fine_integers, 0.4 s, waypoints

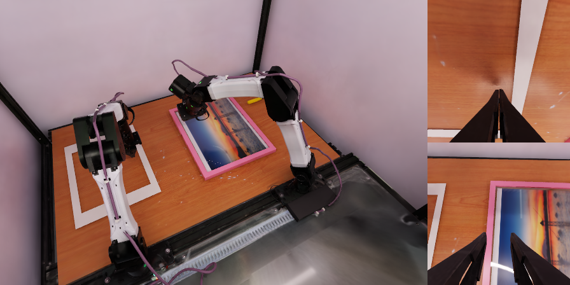R 441 -41 127, 57 1 -82, 1 -100 0, 36. L 422 225 25, 0 1 -100, 1 -100 -1, 0. Camera -250 178 782, 59 -29 -76, -44 -90 0
44078,-4125,12743,-29895,-83,-9451,3560,42220,22488,2540,-31343,-156,55,0

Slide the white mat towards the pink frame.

42126,-5481,14086,-30009,-55,-9216,3615,41681,22620,1468,-31314,-60,314,0
